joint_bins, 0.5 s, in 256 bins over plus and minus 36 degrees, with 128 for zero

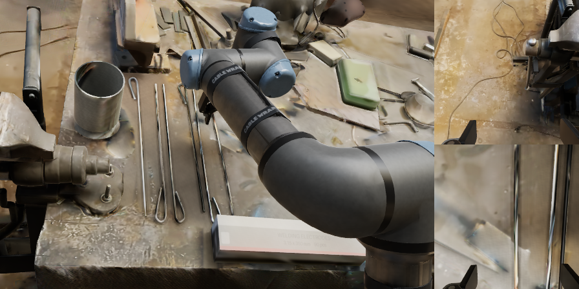R joints -84 -131 -66 -73 90 -172, 763 -359 65, 0 0 -100, 3 100 0, 88. L joints -43 -52 -111 -85 70 42, 368 376 381, 48 2 -87, 2 -100 -2, 88. Camera -4 5 881, 62 -30 -73, -19 -96 23

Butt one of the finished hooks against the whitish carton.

128 124 126 135 128 128 137 128 128 128 128 128 128 255
